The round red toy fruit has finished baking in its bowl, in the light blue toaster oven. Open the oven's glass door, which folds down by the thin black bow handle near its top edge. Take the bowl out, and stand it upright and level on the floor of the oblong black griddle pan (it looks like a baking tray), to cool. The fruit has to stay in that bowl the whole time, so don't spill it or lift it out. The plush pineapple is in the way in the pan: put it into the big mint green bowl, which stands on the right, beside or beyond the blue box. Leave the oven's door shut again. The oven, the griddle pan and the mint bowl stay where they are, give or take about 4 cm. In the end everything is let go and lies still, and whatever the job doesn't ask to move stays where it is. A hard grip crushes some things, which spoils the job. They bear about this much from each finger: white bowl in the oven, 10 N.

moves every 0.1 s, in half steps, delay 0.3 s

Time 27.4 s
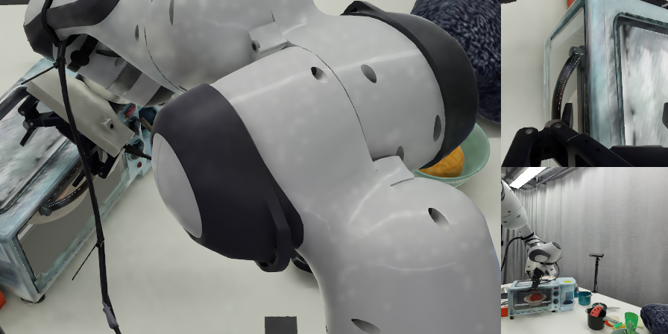C550 R424686413441579482423451541088e508577330

R497504505
hold
hold
hold
hold
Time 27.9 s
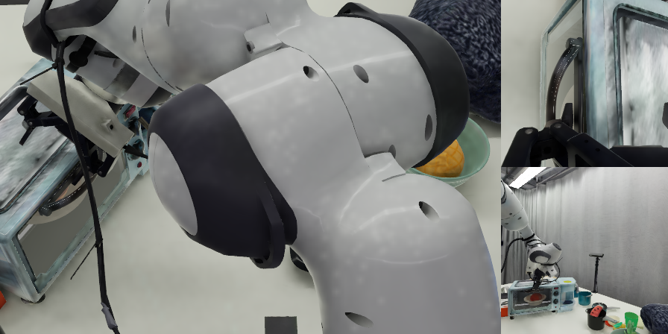C550 R423687414441579483423450539088e508578331

R502498497
R502498497
R502498497
R502498497
R502498497
R502498497
R518504488
R534510481501500503500
R553514470507500512500
R573516462510500521500
R590522454516500530500
R597524446519500536500
R599536443522500536500
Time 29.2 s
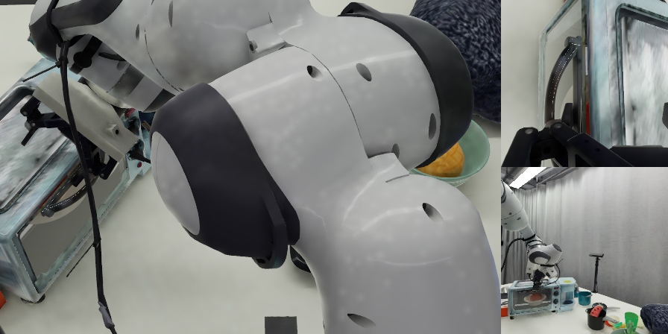C550 R425688413436575485426444538088e510577330

R598550442521498533500
R569538452515498521500
R556538455512496522500
R545540460512496525500
R532528469509496523500
